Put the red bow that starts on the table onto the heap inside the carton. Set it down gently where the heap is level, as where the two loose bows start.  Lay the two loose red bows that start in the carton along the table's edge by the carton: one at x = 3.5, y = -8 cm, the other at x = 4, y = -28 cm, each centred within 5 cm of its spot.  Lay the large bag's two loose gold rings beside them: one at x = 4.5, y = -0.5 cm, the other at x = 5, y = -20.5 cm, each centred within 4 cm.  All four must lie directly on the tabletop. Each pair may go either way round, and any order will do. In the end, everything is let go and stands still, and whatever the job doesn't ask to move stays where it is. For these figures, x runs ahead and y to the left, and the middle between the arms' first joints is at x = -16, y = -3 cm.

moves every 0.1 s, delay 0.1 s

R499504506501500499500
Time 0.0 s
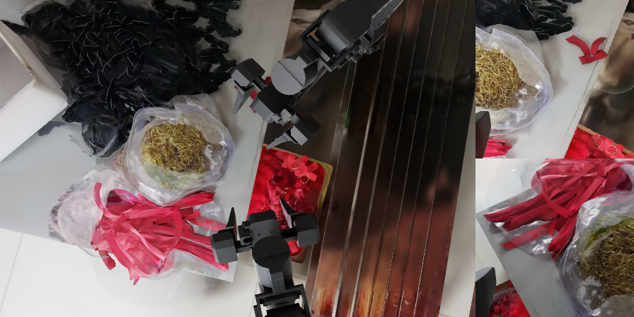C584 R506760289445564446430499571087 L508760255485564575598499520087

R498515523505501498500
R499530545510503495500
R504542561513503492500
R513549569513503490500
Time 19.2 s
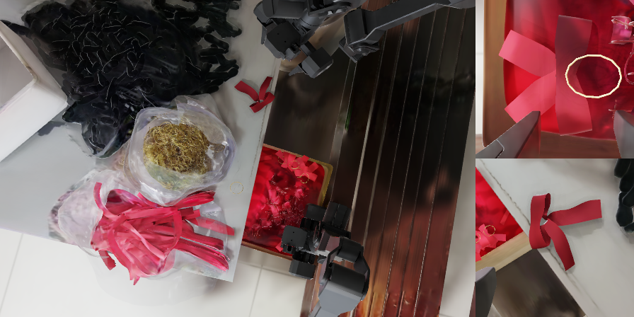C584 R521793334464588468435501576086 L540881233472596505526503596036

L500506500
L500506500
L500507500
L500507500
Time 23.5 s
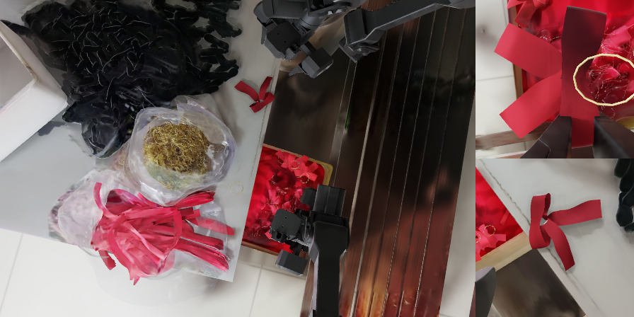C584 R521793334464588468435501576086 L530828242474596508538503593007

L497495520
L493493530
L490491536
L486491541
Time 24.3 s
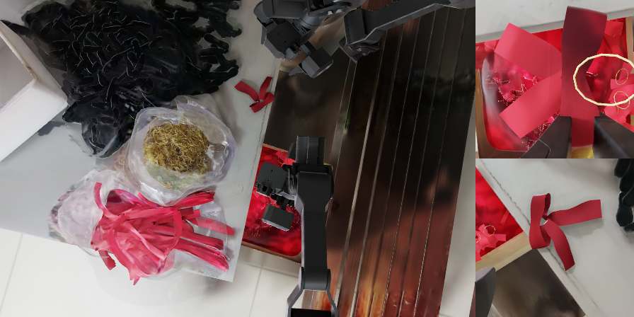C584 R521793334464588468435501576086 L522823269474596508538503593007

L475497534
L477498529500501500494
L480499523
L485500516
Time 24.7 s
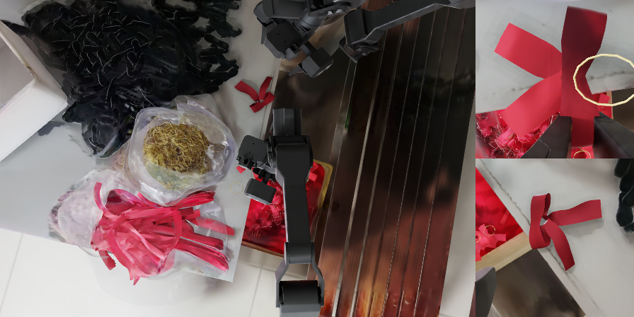C584 R521793334464588468435501576086 L512823282475596508538503592007

L491500509
L496500504
hold
hold
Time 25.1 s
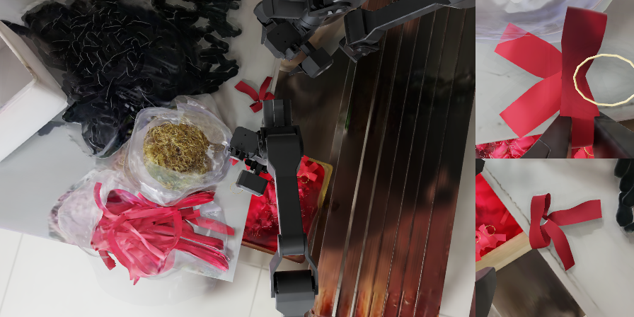C584 R521793334464588468435501576086 L509823285475596508539503592007

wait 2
L500505500
L500508500
L500511500
L500510499
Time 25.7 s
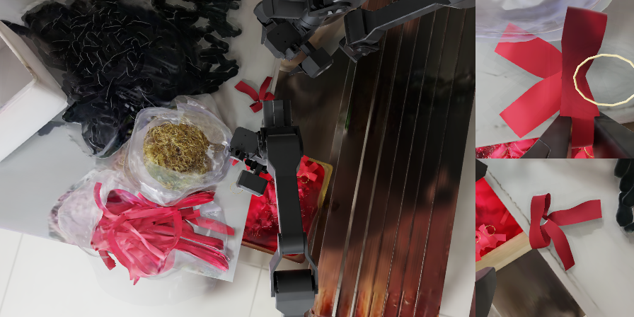C584 R521793334464588468435501576086 L509825285475596507539503592007

L500507499
L500506499
L500505501
L500505500
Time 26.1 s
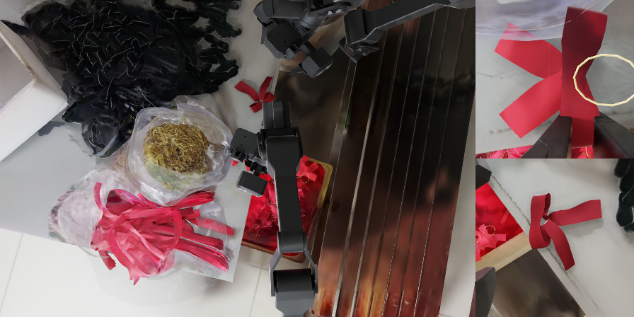C584 R521793334464588468435501576086 L509828285475596507539503592007

L500504500
hold
L500500500500500500526
L501500500500500500526
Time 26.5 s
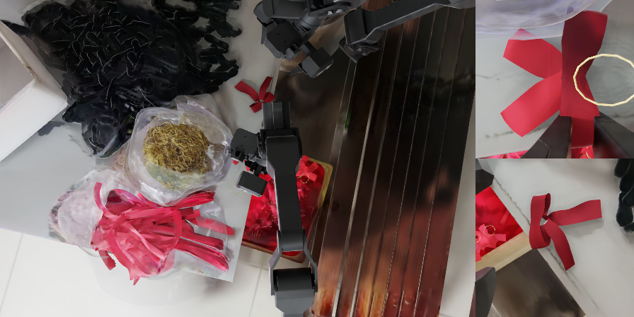C584 R521793334464588468435501576086 L509829285475596507539503592009

L500500500500500500521
hold
hold
hold
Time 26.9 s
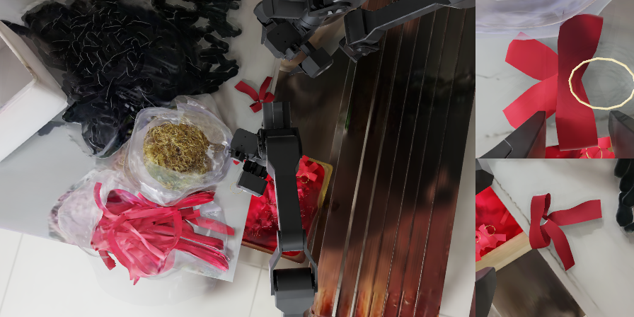C584 R521793334464588468435501576086 L509829285475596507539503592031

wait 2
L500494500
L500488500
L500485500
L500486501
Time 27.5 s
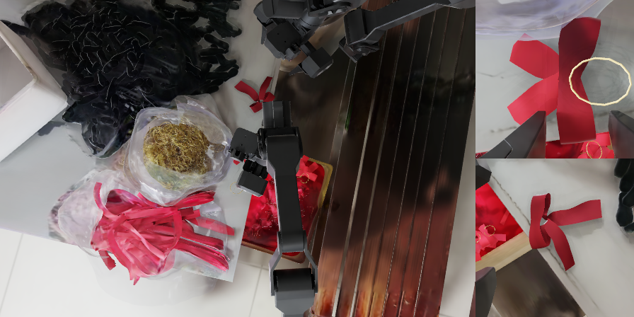C584 R521793334464588468435501576086 L509826285475597507539503592031

L500492500
L500497501
hold
hold
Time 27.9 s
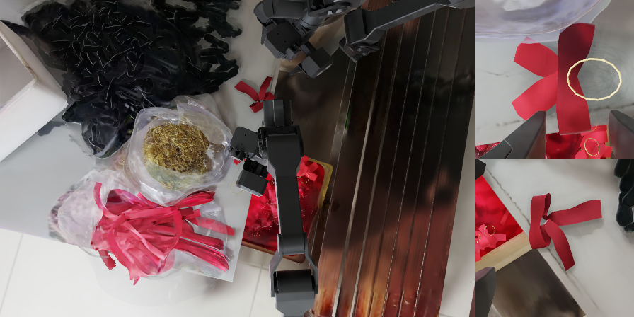C584 R521793334464588468435501576086 L509823285475596507539503592031

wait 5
L498498498500501500500
L489489492500503500500
L478479483500505499500
L469468474501506499500
L463462464502508499500
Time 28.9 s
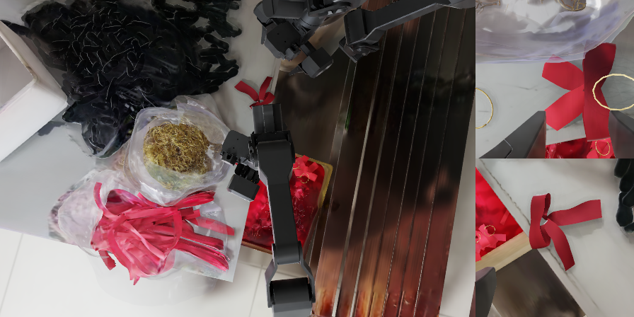C584 R521793334464588468435501576086 L503818281476597509543502590031

L461458455503510500500
L463458446503511501500
L466461440503512502500
L472466435503512503500
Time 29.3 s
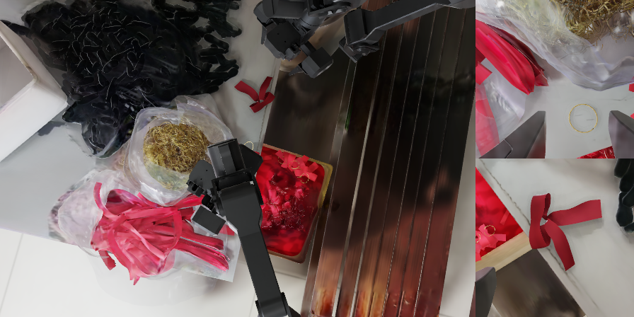C584 R521793334464588468435501576086 L488801262479596516555498584031

L480472435504512504500
L486477438504512505500
L493484443503511505500
L498489450502510506500
